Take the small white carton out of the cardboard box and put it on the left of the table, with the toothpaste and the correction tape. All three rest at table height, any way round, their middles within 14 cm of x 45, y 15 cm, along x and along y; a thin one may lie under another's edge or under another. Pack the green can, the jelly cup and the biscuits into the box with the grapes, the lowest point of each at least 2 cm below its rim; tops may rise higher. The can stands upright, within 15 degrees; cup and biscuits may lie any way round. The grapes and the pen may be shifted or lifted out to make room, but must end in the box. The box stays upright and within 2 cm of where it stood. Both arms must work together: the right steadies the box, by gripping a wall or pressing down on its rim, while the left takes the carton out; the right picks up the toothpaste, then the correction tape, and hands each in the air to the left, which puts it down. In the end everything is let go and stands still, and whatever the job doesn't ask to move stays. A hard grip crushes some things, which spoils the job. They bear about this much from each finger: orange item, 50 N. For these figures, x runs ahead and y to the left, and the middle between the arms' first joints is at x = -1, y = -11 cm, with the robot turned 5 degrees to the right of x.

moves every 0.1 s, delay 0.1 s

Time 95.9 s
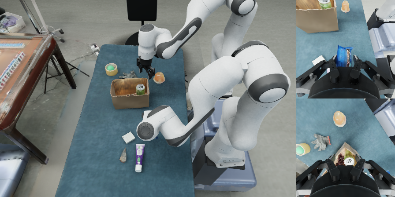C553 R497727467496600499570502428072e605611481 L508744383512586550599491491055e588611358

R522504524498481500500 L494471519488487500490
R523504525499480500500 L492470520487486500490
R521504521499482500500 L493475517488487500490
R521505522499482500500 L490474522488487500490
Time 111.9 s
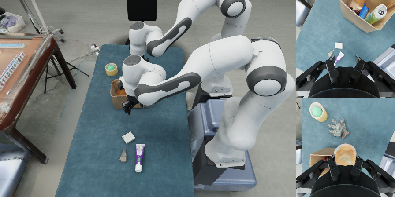C553 R484727473497600503599502514063e593613480 L484716392500600498581502559069e593610363

R463491459496503496490 L506503502
R465490461496503497490 L504501500
R468490464496503497490 L502500499
R474490468495503497490
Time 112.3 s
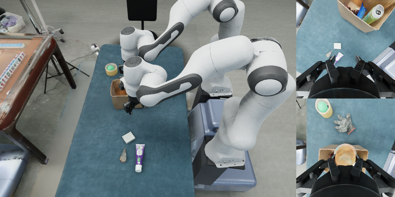C553 R473727463497600504599502512063e584617476 L486717393500600500581500558069e593610363

R484489476495502497490
R487488480495501497490
R490487481495501497490
R491487481495501497490
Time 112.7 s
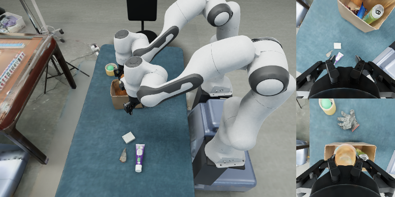C553 R467728458498600504599502510063e578620474 L486717392500600500581500558069e594610363

R493487481495501497490
R494487482496501497490
R494487482496501497490
R495487483495501497490
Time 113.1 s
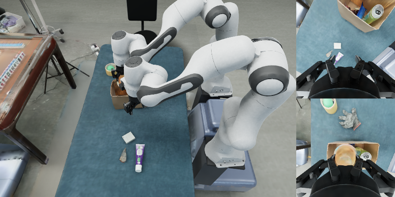C553 R464728456498600504600502509063e575622473 L486717392500600500581500558069e594610363

R494487483495501497490
R497487486495500497490
R499487488495500497490
R501487489495500497490
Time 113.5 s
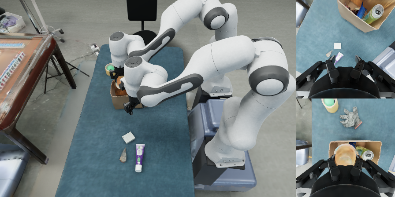C553 R462728454498600504600502508063e574623472 L486717392500600500581500558069e594610363

R502487489495500497490
R503487489495500497490
R502488492496500498490
R502491495497499499490
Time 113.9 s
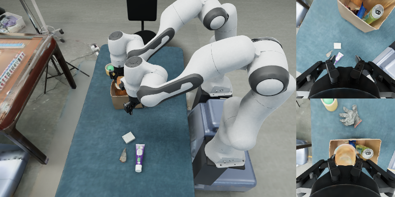C553 R462726452499600502600501507063e573623472 L486717392500600500581500558069e594610363

R502495499
R503498502
R503500503
R503500503
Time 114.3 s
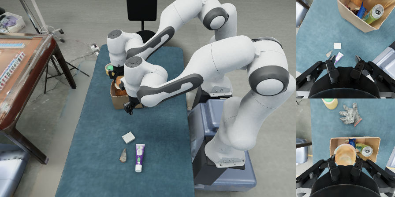C553 R461724451500600500600500508063e573623472 L486717392500600500581500558069e594610363

R503499502
R503499500
R503499500
R503499500
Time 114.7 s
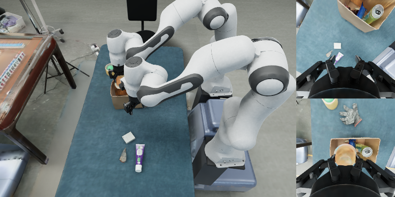C553 R461725451500600500600500508063e573623472 L486717392500600500581500558069e594610363

R503499500
R503499501
R503499501
R502499501
R501500500
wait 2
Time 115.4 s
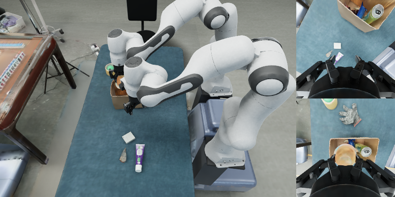C553 R462724451500600499600500508063e574623472 L486717392500600500581500558069e594610363

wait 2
R499509500
R500518500
R500527500
R499534500
R497538499
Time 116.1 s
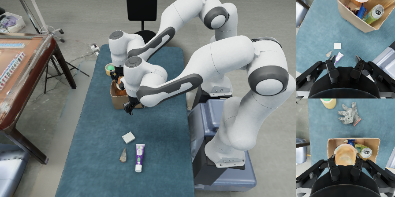C553 R464728452500600500600500508063e574623472 L486717392500600500581500558069e594610363

R494540498
R492541498
R491541498
R491541498
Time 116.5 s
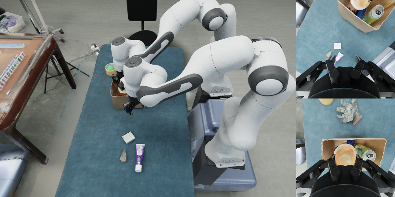C553 R465737452500600500600500508063e571624472 L486717392500600500581500558069e594610363

R491538498
R491530498
R491526498
R491523498
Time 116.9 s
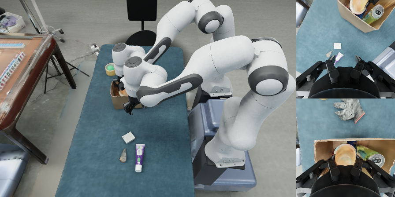C553 R465746452500600500600500507063e568627471 L486717392500600500581500558069e594610363

R492519498
R492519498
R492518498
R492518498
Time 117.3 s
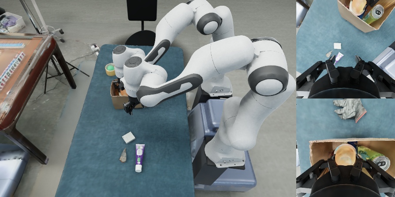C553 R465749452500600500600500507063e566628470 L486717392500600500581500558069e594610363

R492518498
R492519498
R492518498
R492516498
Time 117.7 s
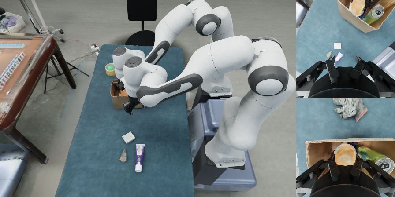C553 R465752452500600500600500507063e565629470 L486717392500600500581500558069e594610363

R492513498
R492511498
R492509498
R492509498
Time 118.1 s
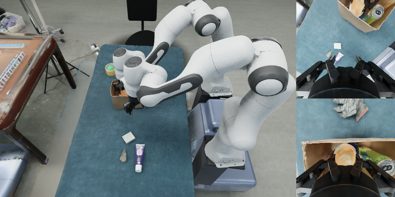C553 R464753452500600500600500507063e564630470 L486717392500600500581500558069e594610363

R493508499
R494507499
R494503499
R494500499
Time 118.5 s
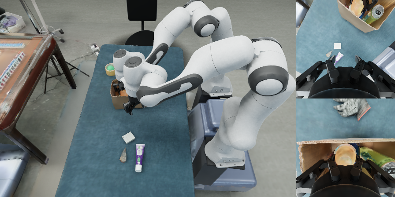C553 R464756452500600500600500508063e563631469 L486717392500600500581500558069e594610363

R496498499
R499498500
hold
R503499500
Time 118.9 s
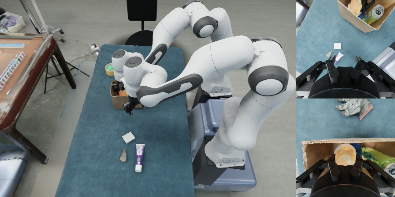C553 R462756452499600499600501508063e562632469 L486717392500600500581500558069e594610363

R503499500
R503499500
R503499501
R503499501
R502499501
R502499500
hold
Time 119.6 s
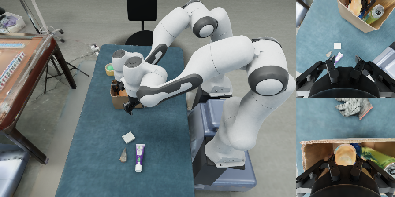C553 R462756452500600500600500508063e562632469 L486717392500600500581500558069e594610363

hold
R501501500
R501503500
R501505500
R501508500
R501510500
R501512500
R500513500
R499513500
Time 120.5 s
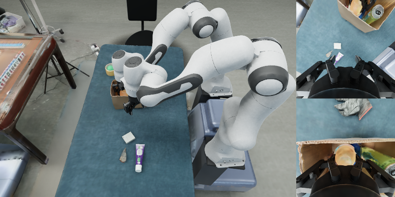C553 R463757452501600500600499508063e562632469 L486717392500600500581500558069e594610363

R499511500
R498510500
R498510500
R498510500
R498510500
R498510500
R498510500
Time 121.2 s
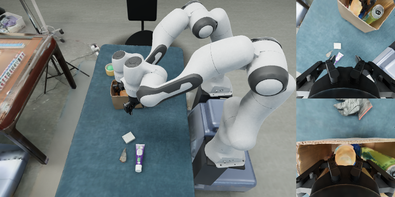C553 R463758452501600500600499508063e562632469 L486717392500600500581500558069e594610363

R500500500500500500490
hold
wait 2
R500500500500500500514
R500500500500500500509
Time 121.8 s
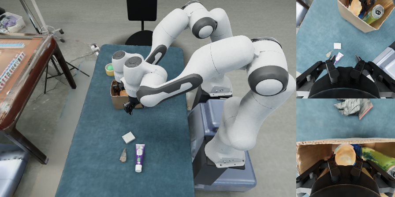C553 R463758452501600499600499508063e562632469 L486717392500600500581500558069e594610363

R500500500500500500509
hold
hold
hold
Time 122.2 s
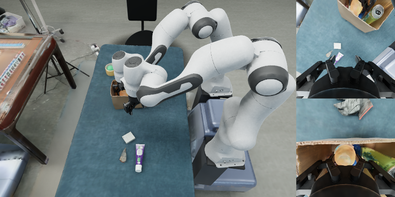C553 R463758452501600500600499508071e561633469 L486717392500600500581500558069e594610363

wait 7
R500491500
R500484500
R500475500
R502468500
R504462501
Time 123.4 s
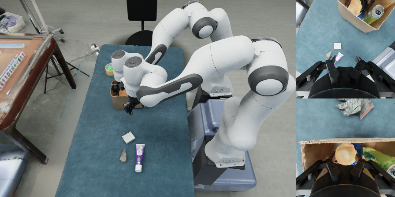C553 R461756452499600499600501508072e562632469 L486717392500600500581500558069e594610363

R506459502
R507458503
R508459504
R508456504
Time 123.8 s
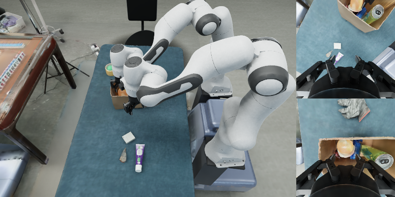C553 R461746451499600498600501508072e566629470 L486717392500600500581500558069e594610363

R508452505
R512445505
R515440505
R519442504503500498500
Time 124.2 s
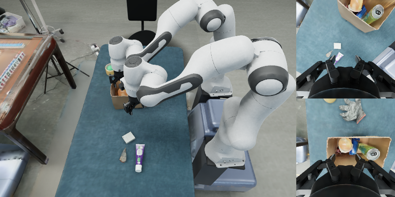C553 R461732450499600497600501508072e571625472 L486717392500600500581500558069e594610363

R523446504503501498500
R520464504503501498500
R516480505504501499500
R512493506504501499500
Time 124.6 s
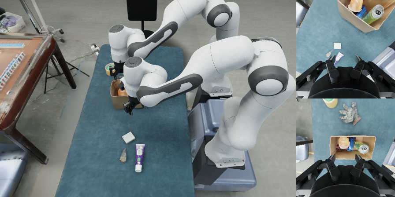C553 R464718450499600496600501509072e577620473 L486717392500600500581500558069e594610363

R511500506504501498500
R511501507504501498500
R511501507504501498500
R509500506504501499500
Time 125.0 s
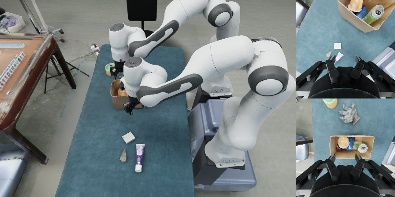C553 R465717450500600496600500509072e578620473 L486717392500600500581500558069e594610363

R507499505504502499500
R505497503
R503496502
R502497501
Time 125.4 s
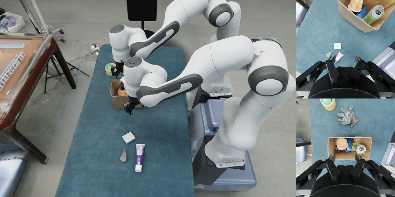C553 R466717451501600500600499508072e579620473 L486717392500600500581500558069e594610363

R501498501
hold
hold
hold
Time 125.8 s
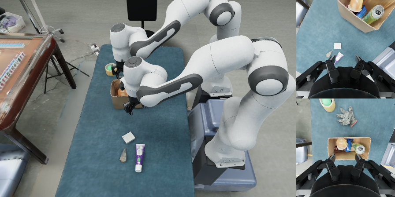C553 R467716451501600500600499508072e580619473 L486717392500600500581500558069e594610363

hold
hold
hold
hold
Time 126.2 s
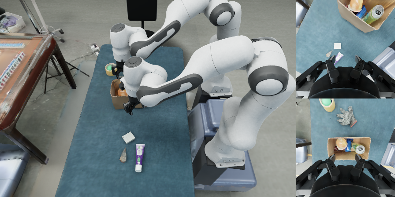C553 R467717451501600500600499508072e580619473 L486717392500600500581500558069e594610363

hold
hold
hold
hold
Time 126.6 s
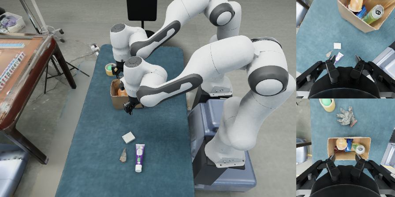C553 R467717451501600500600499508072e580619473 L486717392500600500581500558069e594610363

hold
hold
hold
hold
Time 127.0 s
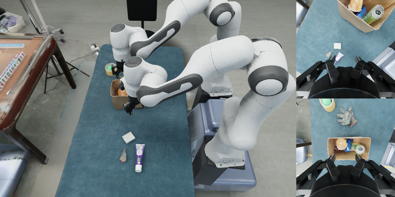C553 R467717451501600500600499508072e580619473 L486717392500600500581500558069e594610363

done
